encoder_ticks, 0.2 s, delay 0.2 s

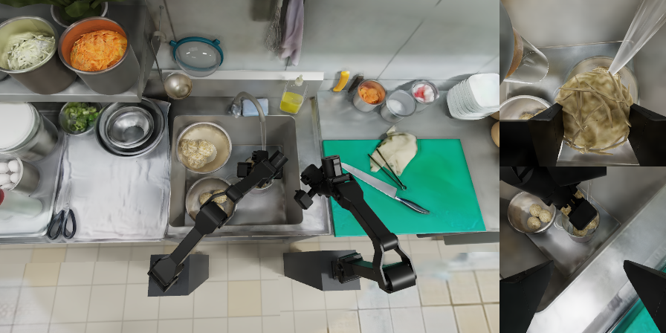R joints 14 85 51 -32 -14 -28, 309 -188 384, 32 33 -89, 71 -70 -1, 86. L joints -45 148 108 -34 -21 -40, 416 -22 228, 43 8 -90, -2 -99 -10, 51. Camera 57 77 1403, 30 -6 -95, -2 -100 5
2210,3021,2629,1688,1886,1730,86,1533,3737,3272,1662,1806,1598,51

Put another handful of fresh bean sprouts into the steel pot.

2210,3021,2629,1688,1886,1730,86,1518,3883,3325,1749,1808,1587,50
